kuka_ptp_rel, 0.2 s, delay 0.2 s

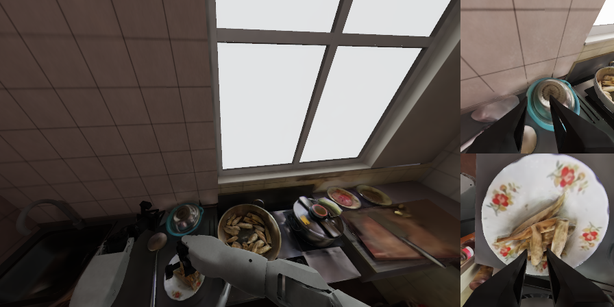R joints -37 1 78 70 43 -40 77, 404 251 60, -3 5 -100, 88 48 0, 34. L joints -11 25 17 -101 16 26 29, 580 433 251, 90 -24 -37, -26 -97 1, 39. Torso joints -157. Base. Camera 149 61 870, 86 0 -51, -1 -100 0

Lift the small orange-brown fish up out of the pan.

R: PTP_REL {A1 -1.39, A2 -1.72, A3 -0.62, A4 4.91, A5 -0.82, A6 -0.12, A7 2.91}
R: GRIP(33.8)
L: GRIP(40.2)
